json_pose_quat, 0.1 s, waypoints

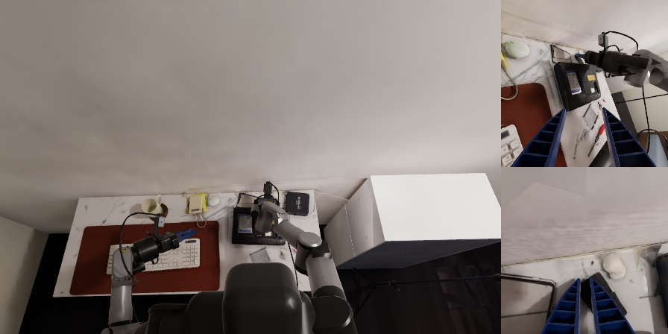R 553 -97 18, 60 -7 -80, -12 -99 0, 12. L 342 245 214, 44 -81 -38, -31 -53 79, 46. Camera 53 -17 1366, 46 0 -89, -3 -100 -2
{"right": {"position": [0.553, -0.097, 0.018], "rotation": [0.020, 0.946, -0.056, 0.318], "gripper": 0.012}, "left": {"position": [0.342, 0.245, 0.214], "rotation": [0.482, 0.831, -0.024, 0.279], "gripper": 0.046}}

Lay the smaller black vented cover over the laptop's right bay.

{"right": {"position": [0.550, -0.100, 0.021], "rotation": [0.014, 0.950, -0.044, 0.310], "gripper": 0.051}, "left": {"rotation": [0.483, 0.831, -0.025, 0.276], "gripper": 0.045}}
